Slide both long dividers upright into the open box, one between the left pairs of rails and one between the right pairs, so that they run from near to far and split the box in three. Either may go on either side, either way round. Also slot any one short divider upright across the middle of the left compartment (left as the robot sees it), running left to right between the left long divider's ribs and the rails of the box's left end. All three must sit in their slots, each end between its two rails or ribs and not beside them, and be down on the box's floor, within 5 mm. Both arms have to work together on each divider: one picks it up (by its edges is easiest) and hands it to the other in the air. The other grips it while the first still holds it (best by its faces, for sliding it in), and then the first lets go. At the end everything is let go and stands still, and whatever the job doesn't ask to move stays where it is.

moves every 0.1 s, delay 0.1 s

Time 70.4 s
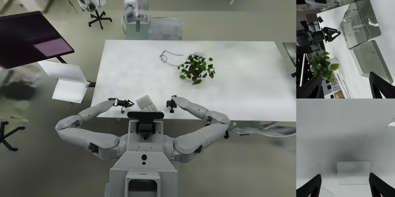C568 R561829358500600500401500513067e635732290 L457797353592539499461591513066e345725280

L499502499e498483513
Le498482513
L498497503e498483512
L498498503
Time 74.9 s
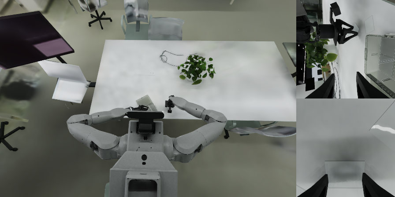C568 R555827357499600495401500510045e632733294 L502796342589533531471594483030e357743289

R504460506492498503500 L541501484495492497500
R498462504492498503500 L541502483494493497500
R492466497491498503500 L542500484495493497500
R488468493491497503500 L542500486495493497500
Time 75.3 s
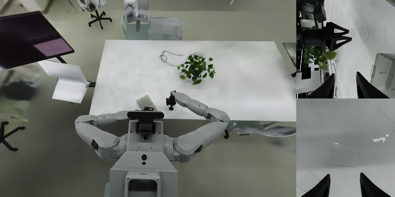C568 R555816357495598483400497509041e633730295 L514796339586533539476594475030e364751290

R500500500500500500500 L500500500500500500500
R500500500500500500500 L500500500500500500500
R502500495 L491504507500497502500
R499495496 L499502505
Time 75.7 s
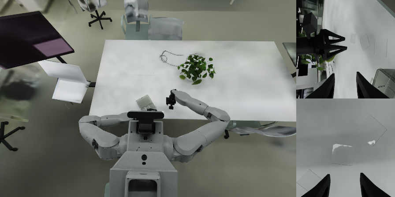C568 R554814354494597478401496509041e633728296 L517798339584534542476593472030e367755291

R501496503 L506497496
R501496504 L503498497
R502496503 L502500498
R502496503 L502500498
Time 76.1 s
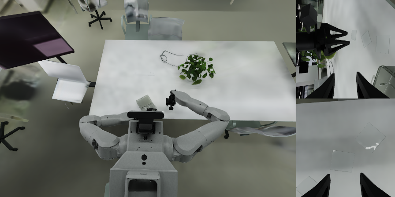C568 R554814354494597478400496509041e633728296 L518797338585533541477593472030e368755291

R501497502
R501498502
R501500500
hold
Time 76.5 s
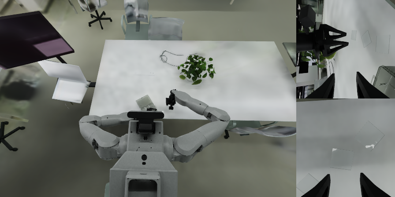C568 R554813355494598479400496509041e633729296 L518797338585533541477593472030e368755291

R501511502506505498526
R502521503512510496526
R501519497508508497517
R502520492505506497500
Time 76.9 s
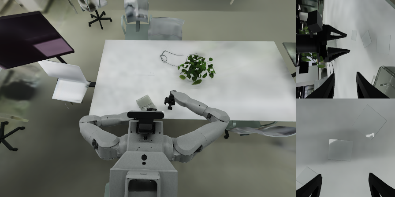C568 R553817358496600491401498516067e633730295 L518797338585533541477593472030e368755291

R503518498507507497500
R502517500508507497500
R501513497505505499500
R501511496
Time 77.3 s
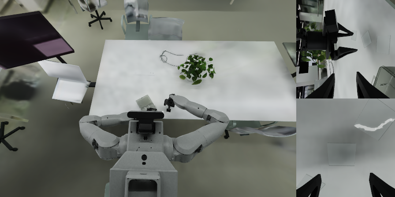C568 R554823358500600501403500524067e633732293 L518797338585533541477593472030e368755291

R501510495
R501510496
R501510496
R501510497
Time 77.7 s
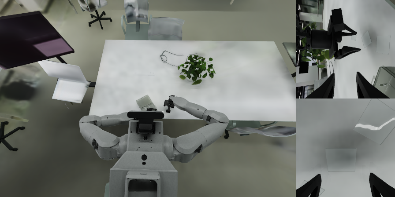C568 R554825357500600501403499525067e633733292 L518797338585533541477593472030e368755291

R501510496
R501508496
R501506497
R501504499
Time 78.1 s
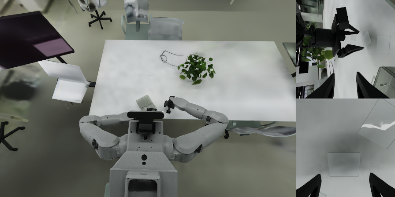C568 R555827356500600501403500525067e633734291 L518797338585533541477593472030e368755291

R501502500
R501502499
R500502498
R500502499
hold
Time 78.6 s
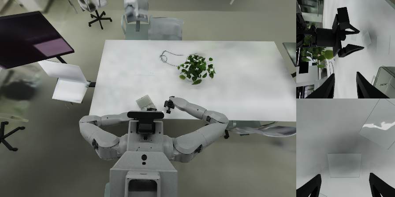C568 R555828356500600501403500525067e633734291 L518797338585533541477593472030e368755291

hold
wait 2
R500503499
R500506498
R499508497499500499500
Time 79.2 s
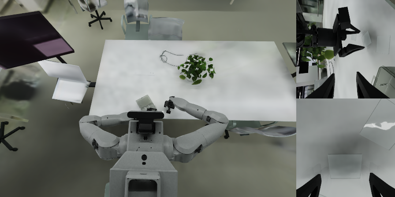C568 R555829356500600501403500526067e633734291 L518797338585533541477593472030e368755291

R499508497
R498506499
R499504500
R500504500
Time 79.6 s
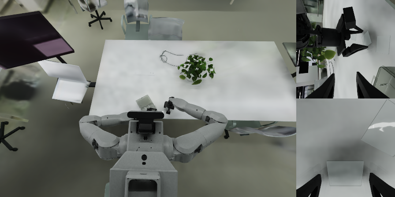C568 R555831355501600500403501525067e632735291 L518797338585533541477593472030e368755291

R499504500
R499504500
R499504500
R499504500
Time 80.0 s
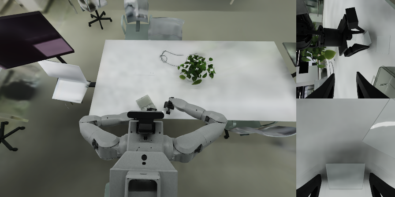C568 R555833355501600500403501525067e632736292 L518797338585533541477593472030e368755291

R500504500
R500500500
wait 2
R500499499
R500498499
R500498499
R500500500500500499487
R500501500500500499487
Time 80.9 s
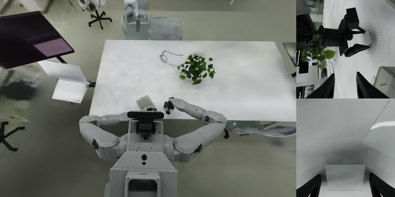C568 R555833355501600500403501526063e632736292 L518797338585533541477593472030e368755291

R500501500500500499492
hold
hold
hold
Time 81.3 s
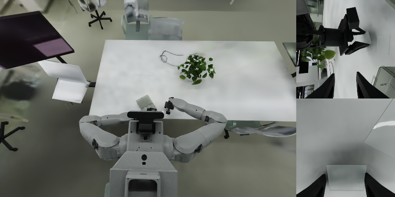C568 R555833355502600500403502526054e632736292 L518797338585533541477593472030e368755291

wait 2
R499501500500500500490
R499502500500500501490
R500502500500500501493
hold
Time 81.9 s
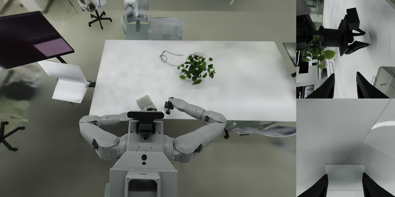C568 R555833355502600501403502526047e631736292 L518797338585533541477593472030e368756291

hold
hold
R500502499500500501506
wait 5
R500498499 L508500498500499500500
R500495499 L516500495499497499500
R500493500 L523500493498496498500
R501492500 L524500491497496498500
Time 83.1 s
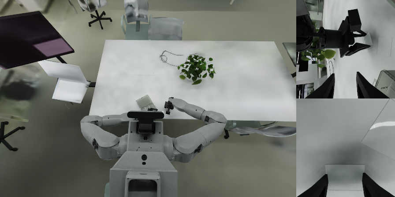C568 R554833355501600501403501525047e632736292 L522797336584533544479593470030e372759292

R502488500 L523501492497496499500
R502484501 L522500493497496499500
R503473501495497501500 L521500493498496498500
R503463502490495503500 L519501493498496498500
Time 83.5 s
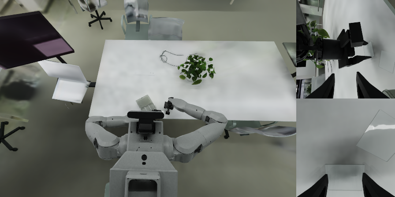C568 R553828352501600496403501523047e632734292 L531796333582533547482592466030e379765292

R502465506492495504500 L514502495498497499500
R499466506493495504500 L514501496498497499500
R495466497490494504500 L515501496498496500500
R494472496492495504500e500495504 L513502497498497500500
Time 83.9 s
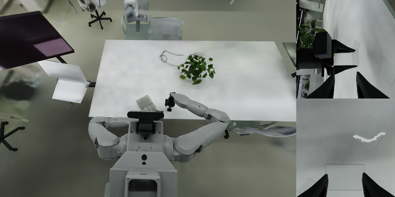C568 R552815353495598482401498516047e633730294 L536797332580533550485592463030e384769292

R486477495493495504500e496500506 L516500495499498499500
R481482490491495504500 L514501496499497499500
R478487486491494504500 L512502497498497499500
R485492493495496502500 L508501497
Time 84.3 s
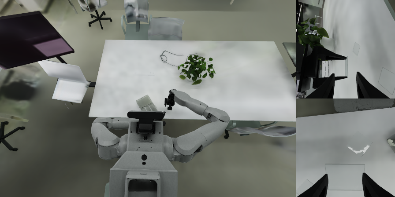C568 R546808349491595470401494510047e632729297 L542796329579533552488591460030e390773292

R489494496496497502500 L503502502
R490494496496497502500 L499503506
R490495494496497502500 L498504508
R492497495497498501500e497493509 L499503506
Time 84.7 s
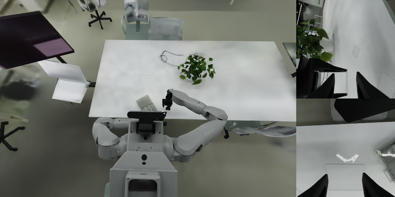C568 R541806346490593465401492507047e630730300 L543797330579533552488591460030e391774291

R492496496497498501500e497492509 L499502506e501502496
R494494500498498501500 L499502506e501503496
R494492503499498502500 L499503504
R494495500 L499504502
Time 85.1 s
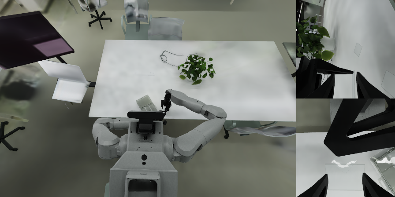C568 R539806344490592461401491505047e629729303 L542797333578533553489591460030e392774291

R495496498498499501500 L499504502
R497497499 L499503502
R499497501 L499502501
R501498503
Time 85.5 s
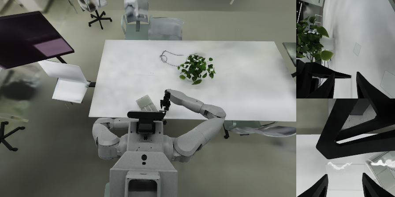C568 R537805344489591460401490505047e628729303 L542797333578533552488591460030e392774291

R502498502
hold
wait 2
L499505506
L498508510
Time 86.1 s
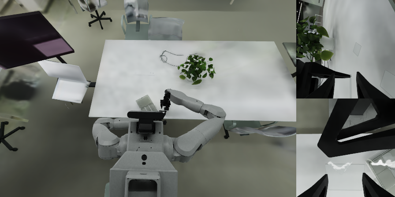C568 R537805344489591459401490504047e628729304 L542798333579533552488591460030e392774291

L498510511
L499506509
L500504508
L500504506
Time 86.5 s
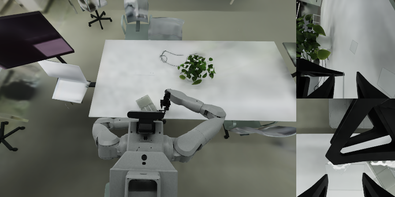C568 R537805344489591460401490504047e628729304 L542802336578535552487590459030e392774291

L500503506
L500503507
L501502506501501499500
L501501504
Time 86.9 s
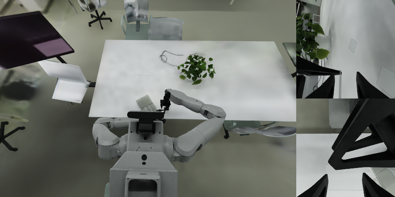C568 R537805344489591460401490504047e628729304 L541804338579534551487590459030e392775291

hold
L501498501
L501497501
L501497501
L501498500
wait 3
L500497503
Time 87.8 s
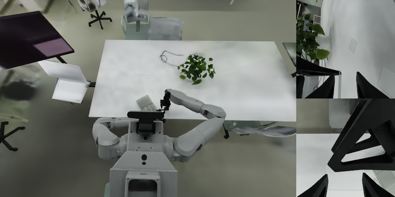C568 R537805344489591460401490504047e628729304 L542804339579534551487591460030e392774292

L501494506
L501495506
L501497503
hold
hold
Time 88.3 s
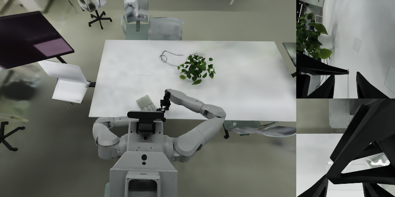C568 R537805344489591460401490504047e628729304 L542802341579533552488591461030e392774292

hold
L500502498500500500469
L500503497500500500469
L500502498500500500482
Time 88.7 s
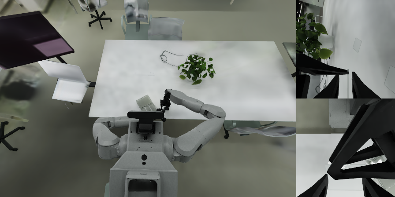C568 R537805344489591460401490504047e628729304 L542803341579534552487591460001e392774292

hold
hold
hold
R500500500500500500521
R500500500500500500521
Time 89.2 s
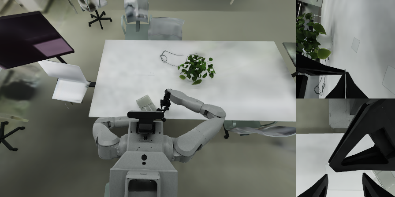C568 R537805344489591460401490504053e628729304 L542803341579533552488591460001e392774292

R501491504500500500514 L499504498
R502482508 L499508496
R502478511 L487507497492497498499
R501479512 L474504500485493496499
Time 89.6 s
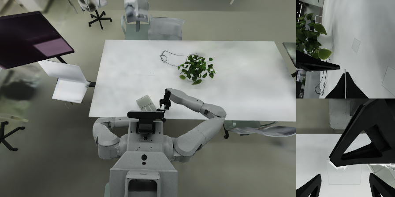C568 R537800346489591459401490504067e628727305 L542804339579534551489590457001e391774290

R502481509e502483507 L465501502482491495499
R503482509e502482507 L463502503483491495499
R502486508 L465503500482492495499
R501492506 L466502499482492495499
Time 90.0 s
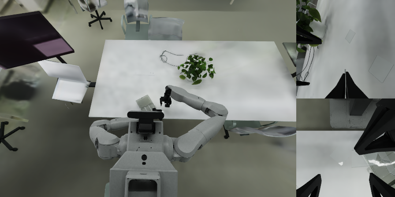C568 R538794350489591460401490504067e628722307 L529804341575541551502576436001e383773283

R501500500 L466501499483492495499
R501501499 L466501500483492495499
R501501498 L466502499482492495499
L466502500482492495499
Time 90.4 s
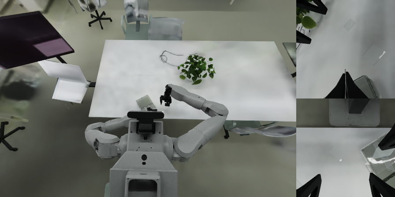C568 R538793350489591461401489504067e628721307 L515803343573548549519555419001e375769274

L466502499482492495499
L467501499482492495499
L467502498482492496499
L467502499483493496499
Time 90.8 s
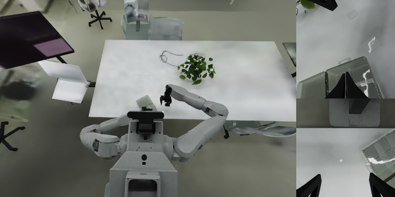C568 R538793350489591460401490504067e628721307 L504802344571553546530535411001e368766269

L467501499483493495499
L468502499483493495499
L478502498489495498499
L483503497491496499499
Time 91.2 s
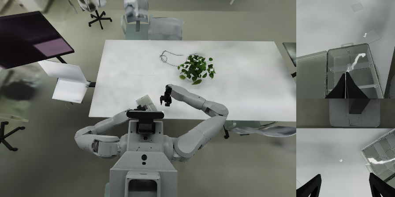C568 R538793350489591460401490504067e628721307 L492802345570558541541514410001e363761265

L485500499491496497499
L485500499491497497499e490489498
L485501500493498499499e490488499
L488500501496498500499
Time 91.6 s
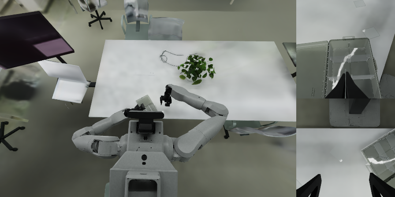C568 R538793350489591460401490504067e628721307 L487803344571560537545502411001e360759263

L496502501
L502504500
L503504499
L504506498499499499499
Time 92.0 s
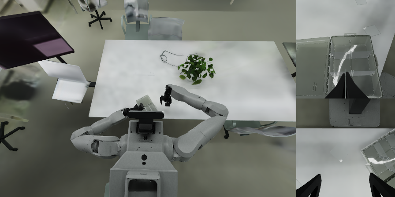C568 R538793350489591460401490504067e628721307 L487803345570561537546501411001e359758263

L503507498
L503506498
L502503498
hold
